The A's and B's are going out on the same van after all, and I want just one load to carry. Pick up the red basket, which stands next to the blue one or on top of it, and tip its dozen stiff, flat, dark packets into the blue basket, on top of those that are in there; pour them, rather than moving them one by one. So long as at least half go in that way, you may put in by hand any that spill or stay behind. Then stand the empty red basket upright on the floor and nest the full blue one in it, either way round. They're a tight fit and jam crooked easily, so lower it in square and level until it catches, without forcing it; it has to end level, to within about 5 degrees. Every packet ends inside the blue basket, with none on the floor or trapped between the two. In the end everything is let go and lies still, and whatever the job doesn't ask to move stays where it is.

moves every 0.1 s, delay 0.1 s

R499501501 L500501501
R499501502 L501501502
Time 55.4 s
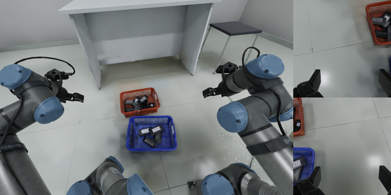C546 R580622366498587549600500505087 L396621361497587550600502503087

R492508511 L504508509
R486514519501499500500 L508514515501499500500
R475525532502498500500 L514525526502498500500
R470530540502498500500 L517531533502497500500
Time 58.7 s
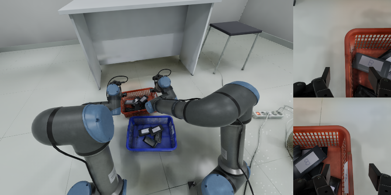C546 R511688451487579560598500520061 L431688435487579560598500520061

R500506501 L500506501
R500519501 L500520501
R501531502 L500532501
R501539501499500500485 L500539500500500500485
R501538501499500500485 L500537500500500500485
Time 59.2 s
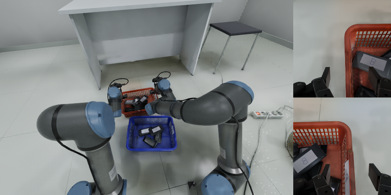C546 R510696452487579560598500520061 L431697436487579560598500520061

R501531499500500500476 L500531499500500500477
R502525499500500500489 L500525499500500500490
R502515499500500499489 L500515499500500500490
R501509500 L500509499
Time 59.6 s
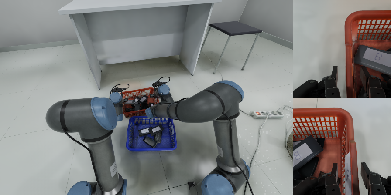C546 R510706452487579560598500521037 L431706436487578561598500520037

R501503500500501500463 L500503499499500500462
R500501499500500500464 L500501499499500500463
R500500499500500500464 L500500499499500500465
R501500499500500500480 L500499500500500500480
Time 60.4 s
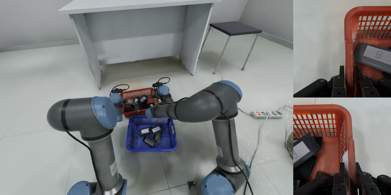C546 R511706452488579560598500520017 L431707435488579560598500520017

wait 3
R499499499
R499498499 L500498500
R499490498 L501489500
R499481498 L501481500
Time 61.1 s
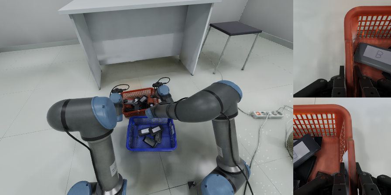C546 R511706452488579560598500520017 L431706435488579560598501520017

R501464495 L502465497
R502455492 L503455494
R507449479501502500490 L507449485501501500490
R511452469501503500490 L511452478501503500490
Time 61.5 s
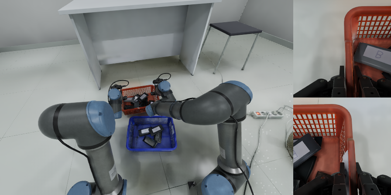C546 R512692449488579560598500520017 L432692433488579560598500520017

R516456456500504500490 L515457468501504500490
R518459452500504500490 L517460464500505500490
R519464447499505500490 L519465460499505499490
R520467446498505500490 L520468460497505499490
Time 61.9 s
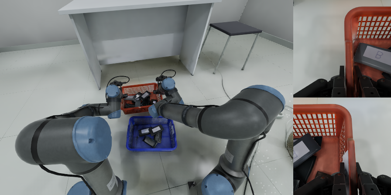C546 R519677433492579561599500514017 L438677421491579561599500514017

R522474442495505500490 L521476457495505499490
R522478440493505500490 L522480455493505500490
R522484437492505500490 L522486453492505500490
R523486437491506500490 L523488453491506500490
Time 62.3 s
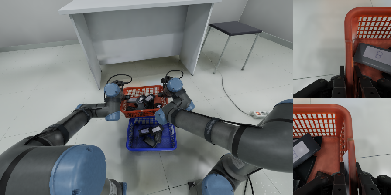C546 R528669412496584555600500508017 L446669406496583555600500508017

R522489439491505500490 L522490455491506500490
R520489443491505500490 L521490457491505500490
R515492457494504501490 L516493467493504500490
R511493468495503501490 L512494477495503500490
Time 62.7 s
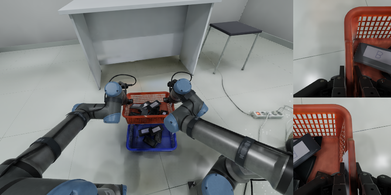C546 R536665392500589546600500501017 L454665390499589546600500501017

R505497484 L506497489
R503498491 L503498494
R500499498
R500500498
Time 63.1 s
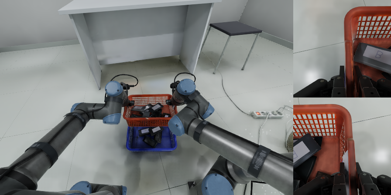C546 R538664388500590544600500500017 L456664388500590544600500500017

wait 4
R500500497 L500500498
R499499495 L500500496
R499498481496500500490 L500499481496500500490
R499498468493500500490 L499499468493500500490
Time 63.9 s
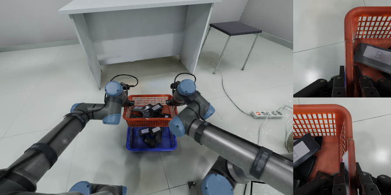C546 R538664386500590543600500500017 L456664386500590543600500500017

R499496451490500500490 L499497451490500500490
R498495444490500501490 L499497444489500500490
R498496438488500501490 L499496438488499501490
R498496438487500501490 L499497438487499501490
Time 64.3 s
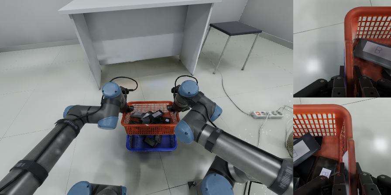C546 R538663367500595530600500500017 L456663367500595530600500500017

R498497440484500501490 L498498440485500501490
R497497441483500501490 L498498441482500500490
R498498449480500501490 L498498449479500500490
R498498456479500501490 L499499456478500500490
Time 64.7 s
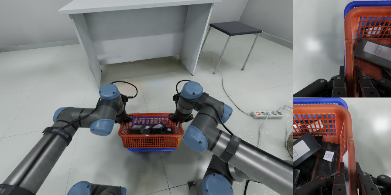C546 R538662345500600509600500500017 L456662345500600509600500500017

R499498467477500501490 L499500468478500501490
R499499472477500501490 L499500473478500501490
R499499481477500501490 L499500482477500501490
R499499485478500501490 L500499486477500500490
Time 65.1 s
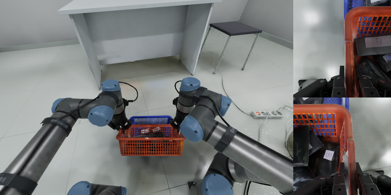C546 R538662334500598480600500500017 L456662334500598481600500500017

R500499492478500501490 L500500492477500501490
R500499495478500501490 L500499495478500501490
R500499502477500501490 L500499501477500501490
R500499505477500501490 L500499505477500500490
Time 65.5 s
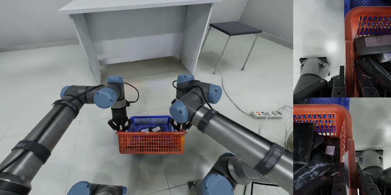C546 R538662332500589454600500500017 L456662332500589454600500500017

R500499510477500501490 L500499511477500500490
R500499513477500501490 L500499513478500501490
R500498518477500501490 L501499519477500501490
R501498522477500501490 L501500522477500501490
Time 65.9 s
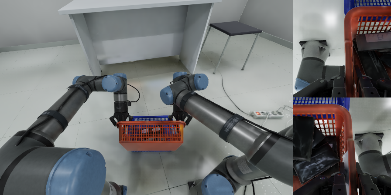C546 R538661337501572430600500501017 L456661336500572431600500500017

R500498524478501501490 L501500525477500501490
R500499525478501501490 L501499525478499501490
R500498525478501501490 L501498526477499501490
R500498526477500501490 L501499526477499501490
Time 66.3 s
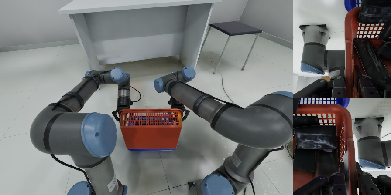C546 R538661346500549413600500500017 L456661346500549413600500500017

R501498523480500501490 L501499523480500500490
R500499520482500501490 L501500520483500500490
R500499512490500501490 L501500512489500500490
R500500507494500500490 L500500507494500500490
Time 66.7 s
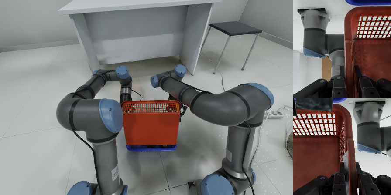C546 R538660353500528404600500500017 L456660353500529404600500500017

hold
hold
hold
hold
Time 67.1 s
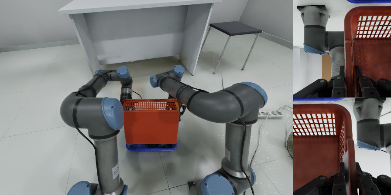C546 R538660353501527404600500500017 L456660353500528404600500500017

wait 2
R500499500501500500490
R500498500502500500490 L500499500501500500490
R500492500509500500490 L500493500508500500490
R500486500515500500490 L500487501515500500490
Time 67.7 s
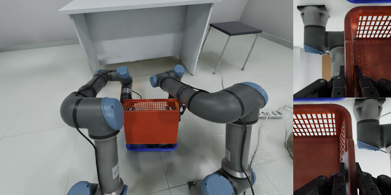C546 R538660354501530405600500500017 L456660354500530405600500500017

R498483506523500500490 L499484505523499500490
R497485513527500499490 L497486511527499499490
R493494528531499499490 L493494523531498499490
R491501539533498499490 L491501532532498499490
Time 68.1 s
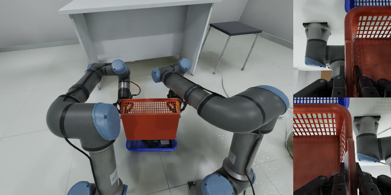C546 R537655358501559419600500501017 L455655357501559419600500501017

R489508548533497500490 L489508540532497500490
R488508550533497500490 L489509542533497500490
R487509551533497500490 L488510543533497500490
R487508551533497500490 L488510543533497500490
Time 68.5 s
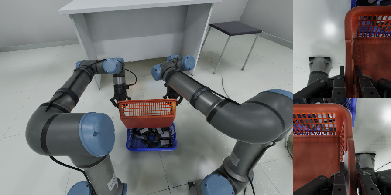C546 R532658376502587450600500505017 L450658372502587451600500505017

R488508551533497501490 L488509543532497501490
R488509552533497502490 L488509543533497501490
R487509552533497502490 L488509543533497501490
R487508552533497502490 L488510542533497501490
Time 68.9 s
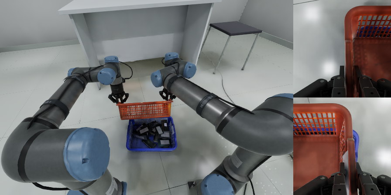C546 R527662395501599490600500509017 L446662388501600490600500508017

R487510551533497502490 L488512543532497502490
R487512551533497502490 L489513543532497503490
R487514551533497503490 L488515543532497503490
R487514551532497503490 L488516542532496503490
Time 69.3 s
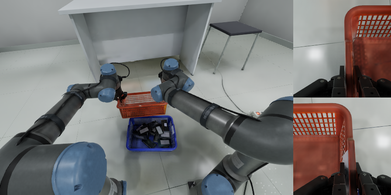C546 R522666414496595531599500512017 L441666404496595531599501512017

R486519552528497503490 L488520543528497502490
R486523552523497502490 L488524544524497502490
R486532554514496502490 L488532545514497501490
R485537554507496501490 L488538545507496501490
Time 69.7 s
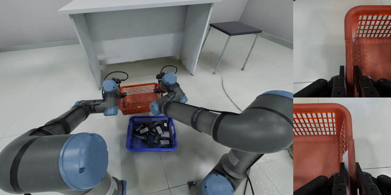C546 R516674433491581558599500516017 L436674420491580559599500516017

R486543553501496500490 L488544543501496500490
R486545549 L489546541
R490550533 L493551528
R494553519500499501490 L496554517500499500490
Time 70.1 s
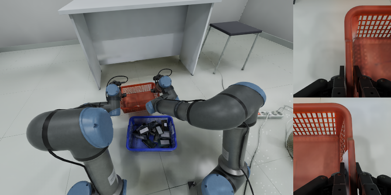C546 R511690450489580559598500519017 L431690434488580559598500520017

R498544506 L499545505
R498534502 L500535501
R499520500 L501521500
R499515499 L501516500
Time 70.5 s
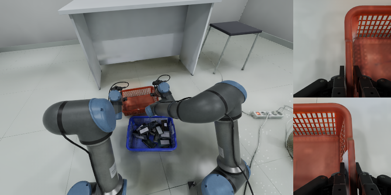C546 R511704452488580559598500520016 L430703435488580559598500520017

R499507499 L501508500
R499504499 L501505499
R499501499500500500528 L501502499499500500528
R499501499500500500528 L501502499499500500528
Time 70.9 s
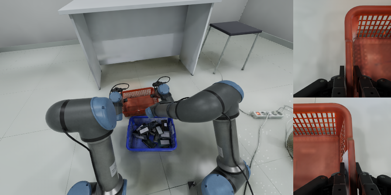C546 R511705452488580559598500520016 L431705436488580559598500520017

R499500499500500500528 L501502499499500500528
R501500500500500500520 L499500500500500500519
R501500500500500500508 L499500500500500500508
hold
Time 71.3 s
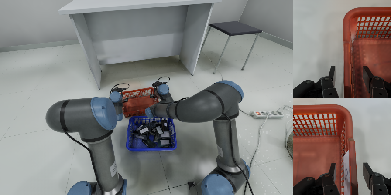C546 R510705452488580559598501520044 L431705435488580559598500520045

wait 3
R500498500 L500499500
R500497500 L500498500
R501485499 L500485499
R501473497 L501473497
R504459485500500500505 L504459486501500500505
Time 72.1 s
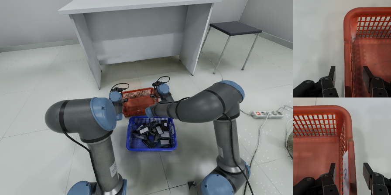C546 R511701451488580559598500520045 L431702435488580558598500520045

R506455474500500500505 L508455475500500500505
R511462454498501500509 L514461457498501500509
R514472443496502500505 L517471448496501500505
R518486432493503499506 L519486442493503499506
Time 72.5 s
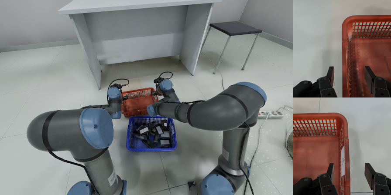C546 R515688437488581557598501519054 L435688422488582557598501519054

R518493430491504499500 L518493443491504499500
R519499429488505499500 L518500443489505499500
R518500429488505500500 L518501443488505499500
R518501428487505499500 L519501443487505499500
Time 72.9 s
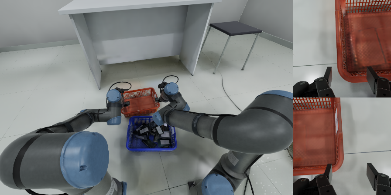C546 R523687412493588546599501513056 L442687401492588546599501514056

R518502427488505499500 L519501443487506499500
R518501427487506499500 L519501443488506499500
R519502427487505500500 L518502443488506499500
R518502429487505500500 L518502444488505499500
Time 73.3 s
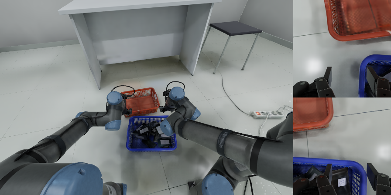C546 R531687386497595532600501507056 L450688381497595532600501507056

R518502431488505499500 L517502445488505499500
R514501444491505499500 L514501456490504499500
R511500455492503499500 L511501465492503499500
R506501475496502500500 L507500481496502500500
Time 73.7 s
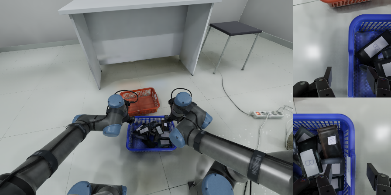C546 R537688365500598520600500501056 L455688364499598519600500501056

R503500487 L504500490
R501501497 L501500498
hold
hold
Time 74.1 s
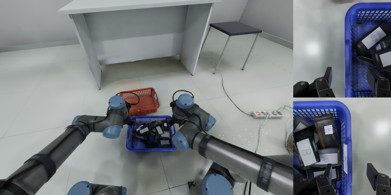C546 R538688362500598518600500500056 L456688361499598517600500500056

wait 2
R499503500 L501503500
R500506499 L501506500
R500520499 L501520499
R501533499 L500533499
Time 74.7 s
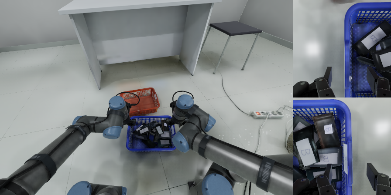C546 R538690361500598518600500500056 L456690362500598518600500500056

R500541499499500500492 L500541499499500500491
R500540499499500500492 L500540500499500500491
R500532500499500500482 L500532500500500500482
R500526500500500500489 L500526500500500500490
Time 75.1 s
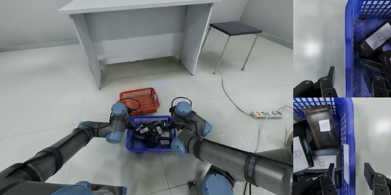C546 R538704361500598517600500500048 L456705361499598517600500500047

R500514500500500500488 L500514500500500500489
R500508499 L500508500
R500502500500500500462 L500502499500500500462
R500501500500500500464 L500502500500500500464
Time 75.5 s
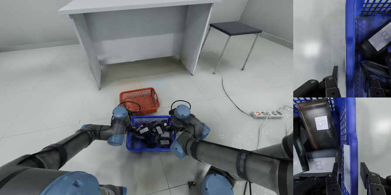C546 R538708361500598517600500500035 L456708361499598518600500500035

R500500500500500500464 L500501500500500500465
R500500500500500500480 L501500500500500500480
R500500500500500500483 L501500500500500500482
R500500500500500500483 L501500500500500500482
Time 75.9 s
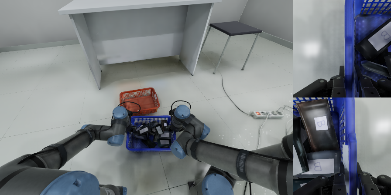C546 R538708361500598518600500500017 L456708361499598518600501501017

R500500500500500500483 L501500500500501499482
hold
R500499500 L501499500
R500498500 L500498500
R500489500 L500489500
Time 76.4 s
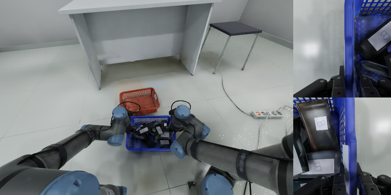C546 R538708361500598517600500500017 L456708361500598518600500500017

R500480500 L500480500
R499463503 L500463503
R499453505 L499453504
R496446515500499500490 L496445513500499500490
